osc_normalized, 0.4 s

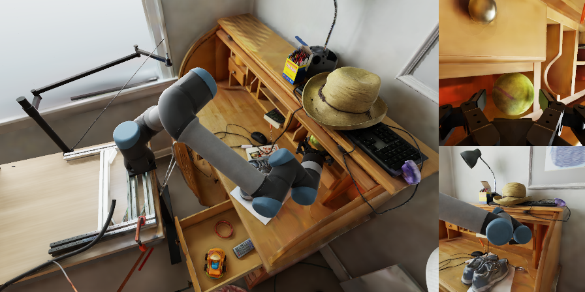R 710 -388 453, 77 62 -13, -63 78 0, 72. Camera 113 -748 1139, 25 58 -78, 92 -40 0

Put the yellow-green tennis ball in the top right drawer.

[0.054, 0.045, -0.007, 0.001, -0.002, 0.003, 0.25]
